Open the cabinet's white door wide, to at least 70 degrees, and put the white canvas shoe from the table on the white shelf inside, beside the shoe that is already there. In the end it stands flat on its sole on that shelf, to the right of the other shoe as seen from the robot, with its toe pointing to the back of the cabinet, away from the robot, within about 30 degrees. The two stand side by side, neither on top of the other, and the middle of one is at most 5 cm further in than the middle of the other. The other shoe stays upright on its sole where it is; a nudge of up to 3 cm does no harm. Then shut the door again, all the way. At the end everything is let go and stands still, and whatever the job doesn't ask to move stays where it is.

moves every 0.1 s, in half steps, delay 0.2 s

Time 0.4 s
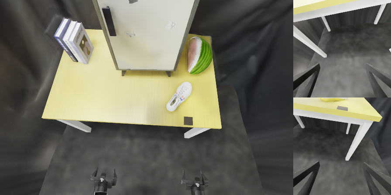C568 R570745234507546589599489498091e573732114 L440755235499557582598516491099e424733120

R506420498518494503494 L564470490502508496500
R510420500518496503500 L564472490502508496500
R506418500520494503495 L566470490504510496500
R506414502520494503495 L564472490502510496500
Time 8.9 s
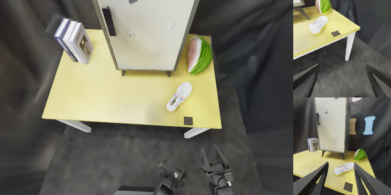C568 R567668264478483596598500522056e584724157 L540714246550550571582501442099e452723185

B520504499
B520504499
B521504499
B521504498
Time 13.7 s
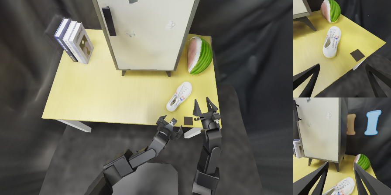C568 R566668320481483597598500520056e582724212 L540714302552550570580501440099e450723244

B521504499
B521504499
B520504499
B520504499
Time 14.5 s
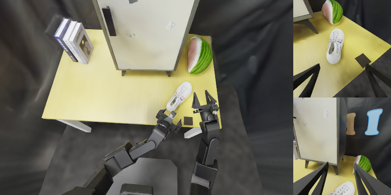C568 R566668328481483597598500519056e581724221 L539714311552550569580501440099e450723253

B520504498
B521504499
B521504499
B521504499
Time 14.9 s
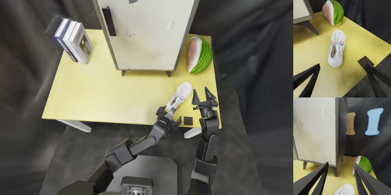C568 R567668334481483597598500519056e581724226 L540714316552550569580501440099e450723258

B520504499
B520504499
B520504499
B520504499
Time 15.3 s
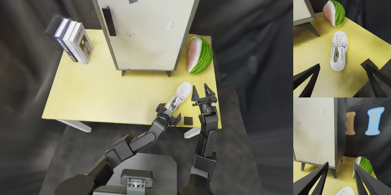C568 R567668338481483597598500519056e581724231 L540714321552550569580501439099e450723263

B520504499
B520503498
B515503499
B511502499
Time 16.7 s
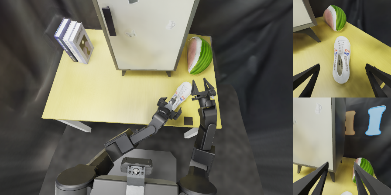C568 R567668345482483597598500518056e581724237 L543717331556544570578500438099e449724270

L502572520500498500500e489496509
L499548512
L503534512500500502500
L507528511504502500500
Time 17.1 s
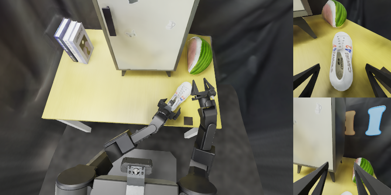C568 R567668345482483597598500518056e581724237 L544729333557542571579499438099e448724269

L505526510
L505524508500500500500
L509518507e497490516
L504520506e495488518
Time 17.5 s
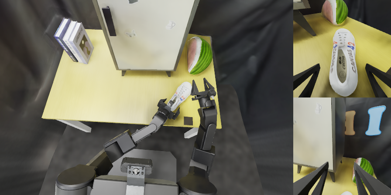C568 R567668345482483597598500518056e581724237 L544734336557540572579500438099e448724270

L506512506504504502500
L499514508
L496522506
L498520506500500500500
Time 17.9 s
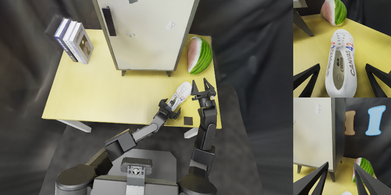C568 R567668345482483597598500518056e581724237 L546736336558538572578499437099e449723271

L501520508
L500516504e497490514
L500508502e497490514
hold
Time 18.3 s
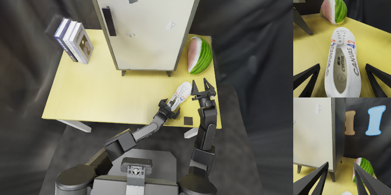C568 R567668345482483597598500518056e581724237 L546740337558539572578497438099e449723272

L496500504
L494500504
L494500504
L496500504
hold
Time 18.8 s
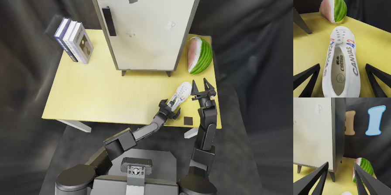C568 R567668345482483597598500518056e581724237 L547739337558539571578498437099e449722273

hold
hold
hold
L500500500502500500460
L500498500502500500460
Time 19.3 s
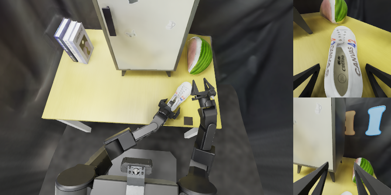C568 R567668345482483597598500518056e581724237 L546739337558539572578499437099e448722273

L500502498500500500460
L500500498500500500460
L500500498500500500460
L500500498500500500460
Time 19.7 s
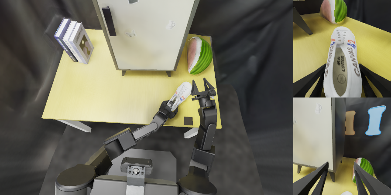C568 R567668345482483597598500518056e581724237 L546739337559538572578499437068e448722273

L496472496504498496490
L490444497509498493490
L468428497509494493490
L455418496509492491490
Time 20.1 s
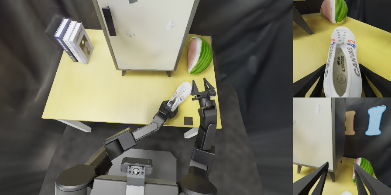C568 R567668345482483597598500518056e581724237 L545738337557538573579500438068e447722273

L467424493507496489490
L467424493507494489490
L455422496507490491490
L463426495507494489490
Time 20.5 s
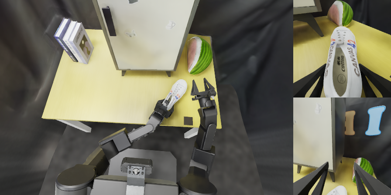C568 R567668345482483597598500518056e581724237 L536731337552537577582501443068e441723272

L457430495507494489490
L450430496507492491490
L460434497507494491490e470496502
R476490504 L457438495507496491490
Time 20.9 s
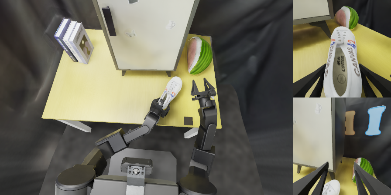C568 R567668345482483597598500518056e581724238 L526723337548536580586501448068e435723272

R454480508498498500500 L451434492507496493490
R452472506 L461436495509496493490
R440466505506494501500 L456436498509494491490
R438470507 L447440494505494492490
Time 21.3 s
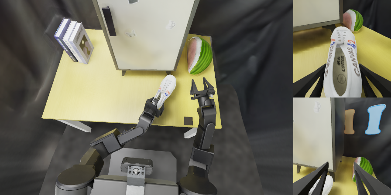C568 R565667346483485597598500517056e579724240 L518718336545535582587501451068e429722272

R444474505 L461442493507496491490
R440468503504494502500 L452444496509496493490
R438470507 L445446493505496494490
R442470505504496502500 L457448491507496493490
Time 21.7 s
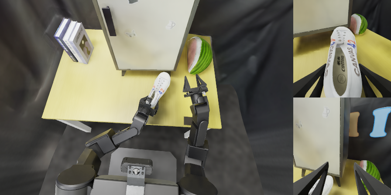C568 R555663348482485597598500518056e573725247 L509713336542534584589501455068e422721271

R440468503504494502500 L453446496507496493490
R440472507 L445446491505496494490
R446472504504496502500 L459448491507498491490e475500484
R440466503504494502500 L451452494507496493490e470498482
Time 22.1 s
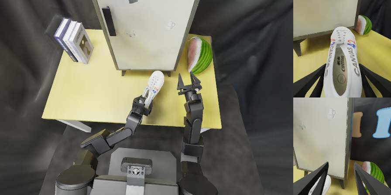C568 R546659350481485597598500519056e568724252 L500708335539534586591501458068e416720270

R438472507 L445452490505496494490
R444468505504494502500 L461454489505498494490
R440470503504492504500 L451454494508496495490
R440476507 L445448493507496493490
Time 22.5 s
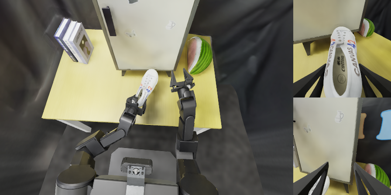C568 R534653351479483596598500521056e561723259 L489704335536532588592502461068e408719267

R448476506 L461452489507498491490
R440472507502494502500 L451454490506496496490
R441476511 L447454488505498494490
R447478510e487480533 L459454489507498493490
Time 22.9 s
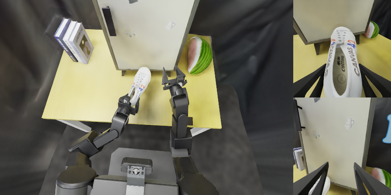C568 R526649352478482596598500522056e554721265 L480700334533532589593502464068e401716265

R439476509500494502500e491476535 L447454492508496497490
R439480513498494496500 L445452489506496496490
R453486512 L459452489507498493490e472492480
R447480512 L453454490510496495490e468490477
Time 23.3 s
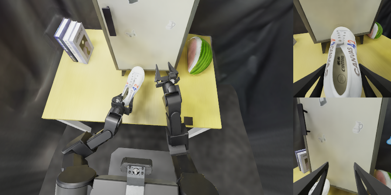C568 R517645353477482596597501524056e551718270 L472697334532532589594501466068e395714263

R437480513e477472536 L449454488505498494490
R443482511e495470535 L461458487508500495490
R443476509502494496500 L449452490510496499490
R441482513 L447450488508496495490
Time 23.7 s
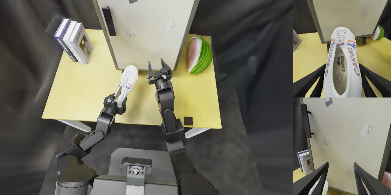C568 R505640355475482595597500526056e546714277 L460692333529531590595501469068e387710259

R453484512 L463456487508498495490
R436480507500494502500e487464535 L451454490510496499490
R439478513e493456541 L447456486508498495490
R447484512500496494500 L457458487508498497490e473486468
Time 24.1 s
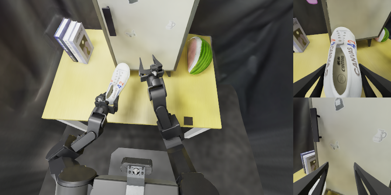C568 R498637357476482595597503525056e543709282 L452688333527529592596500472068e379705255

R451482512 L451454490510496499490e473484468
R437482513498496500500e475460532 L453454488508496495490
R441482509e491456533 L463458487508498497490
R448478506502496496500 L459454489510498499490
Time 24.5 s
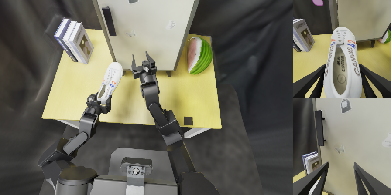C568 R489633359474483595596502526056e542702288 L442685331525530592597498474068e373701249

R449484510 L459458487508498495490
R459494511e492464523 L467464487508498501490
R454486504498496498500e498456528 L471464488508498501490
R460484505502496494500 L475464488508500497490e490492475
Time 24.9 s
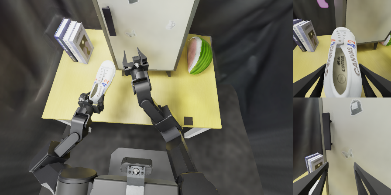C568 R480629361473483595596503528056e539696293 L433681331521529593597500478068e368696244

R477494510 L479464490508500499490e492496479
R477500510 L481468491506498498490
R470494506e500464520 L485472491
R470490502e506456524 L483470491508500501490
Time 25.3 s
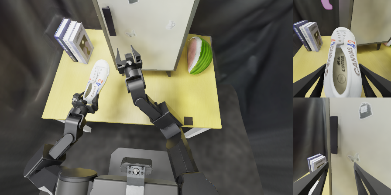C568 R476628362472483594596500529056e538690297 L428679330521529594598499479068e365693240

R474486500502498496500 L487472491508500501490
R489500507 L493478491506500500490
R487504509e505476512 L491474493506500500490e499502486
R482498505e507468515 L491472493508502499490e501502486
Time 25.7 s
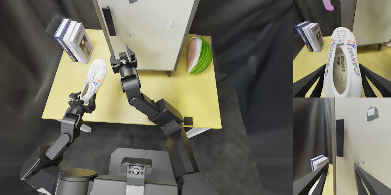C568 R471625361470482594595500530056e538684300 L425677330519528594598500480068e363692238

R478488502504498494500 L489474493508500497490
R487496507 L490480495
R493506509 L498484494
R494504504e504486506 L500484496
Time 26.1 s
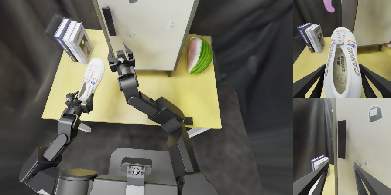C568 R469624362470482594595501530056e538680301 L423675330519527594598500480068e363691236

R494502500e506488505 L500484496
R496498500 L500482496
L500482496
L502486496
